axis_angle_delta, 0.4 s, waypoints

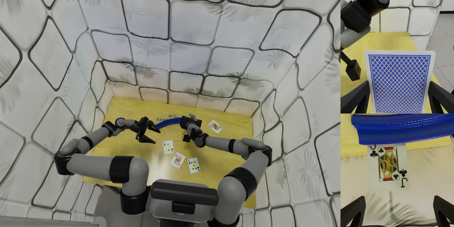R 503 -45 134, 77 -3 -64, 11 99 8, 72. L 314 136 256, -28 -93 -23, -96 27 8, 62. Camera -83 43 1210, 49 3 -87, 11 -99 3

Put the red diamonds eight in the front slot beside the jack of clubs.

right position: -6.4 2.5 3.9; rotation: 0.04 -0.18 0.98 26.1; gripper: 8.1
left position: 0.0 0.0 0.0; rotation: 0.60 -0.38 0.71 0.1; gripper: 5.6
